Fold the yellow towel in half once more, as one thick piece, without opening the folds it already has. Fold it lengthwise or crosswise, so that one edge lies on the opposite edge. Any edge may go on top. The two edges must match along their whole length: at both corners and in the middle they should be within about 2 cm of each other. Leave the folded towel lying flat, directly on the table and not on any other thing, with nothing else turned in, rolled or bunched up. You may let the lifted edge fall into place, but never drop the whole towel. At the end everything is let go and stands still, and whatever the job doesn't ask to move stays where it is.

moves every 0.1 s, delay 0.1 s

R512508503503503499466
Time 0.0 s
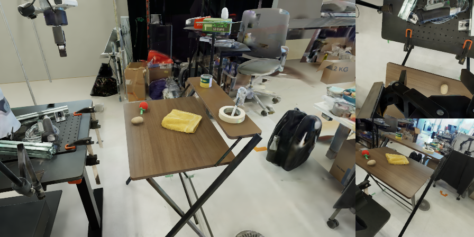C531 R387569474507596474461526588089e274481447

R525517505505505499466
R536524507507508498468
R531522505506507500477
R534524505507508500487
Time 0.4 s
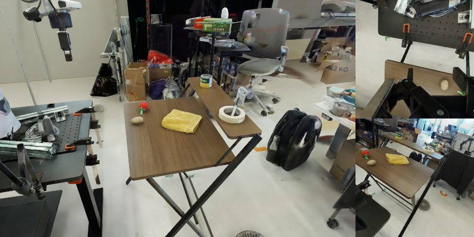C531 R392573475508597478464524590064e278479448

R538523508508509499500
R544524510509510498500
R535518508508509499500
R537520508508509500500
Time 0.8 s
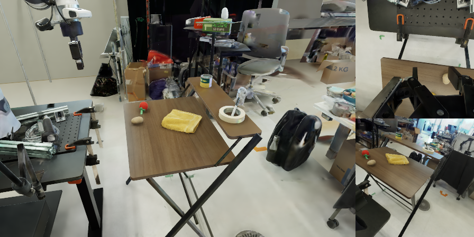C531 R400580476508598483470519593055e288475451

R539521509509509499500
R544523510509510499500
R536519507507508499500
R538521508508509499500
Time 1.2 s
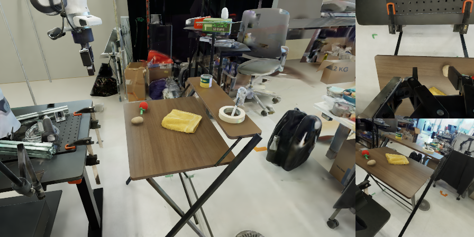C531 R411587478508599490478512597055e301472454

R540522509509509499500
R545524509509510498500
R537519506507508499500
R538521507507509499500
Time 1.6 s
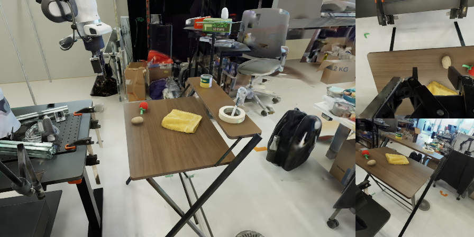C531 R421593480509599496485505599055e314471455

R540522508508509499500
R545524509509510498500
R537520506507508499500
R539522506508509499500
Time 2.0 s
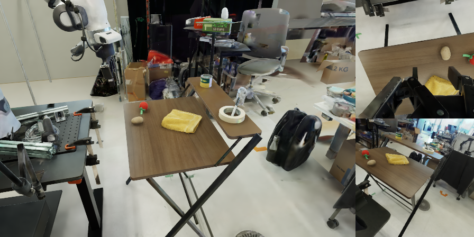C531 R429598482510599502492499600055e325471456

R541523507508509498500
R546525508509510498500
R537520506507507498500
R539522506507507498500
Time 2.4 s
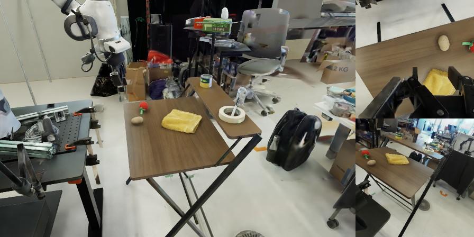C531 R440606485512599508501491600055e338474458

R542522506508507498500
R546524507509508497500
R538520505507506498500
R539522505507506498500
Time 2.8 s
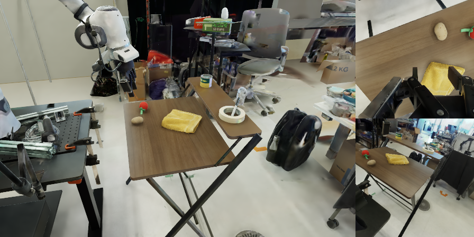C531 R449612486515598514509484598055e348478459

R541523507508506498500
R546524509509507497500
R538520507507505497500
R540522508508506497500
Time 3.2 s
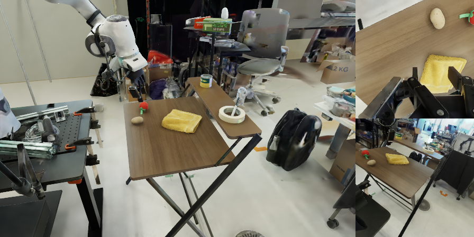C531 R459618488517597519516478596055e358484459

R542523509508507497500
R546524510509508497500
R538519507508506497500
R540521507508506497500
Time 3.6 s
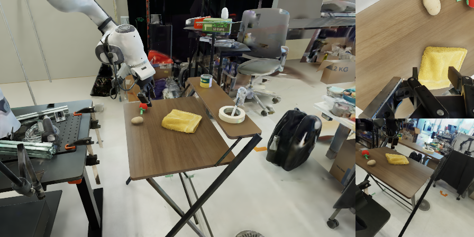C531 R467624489520595523522473594055e366490458

R542522508509507497500
R545523509509507496500
R539520508508506497500
R536519506507505497500
